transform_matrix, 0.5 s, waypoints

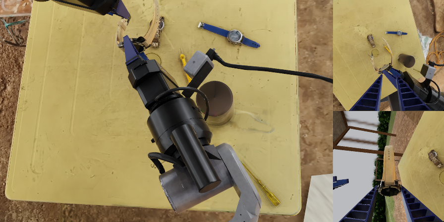R 406 140 206, 68 72 -15, 2 -23 -97, 49. L 422 150 302, 25 -22 -94, -3 -98 22, 31. Camera 208 -144 855, 15 26 -95, 38 -90 -19
right matrix: 0.734 0.023 0.679 0.406 -0.657 -0.229 0.718 0.140 0.172 -0.973 -0.153 0.206; gripper: 0.049
left matrix: 0.969 -0.027 0.247 0.422 0.029 -0.975 -0.219 0.150 0.247 0.219 -0.944 0.302; gripper: 0.031

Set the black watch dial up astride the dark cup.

right matrix: 0.622 -0.557 0.550 0.400 -0.731 -0.162 0.663 0.064 -0.280 -0.815 -0.508 0.268; gripper: 0.032
left matrix: 0.968 -0.031 0.248 0.420 0.024 -0.976 -0.217 0.149 0.249 0.216 -0.944 0.305; gripper: 0.032
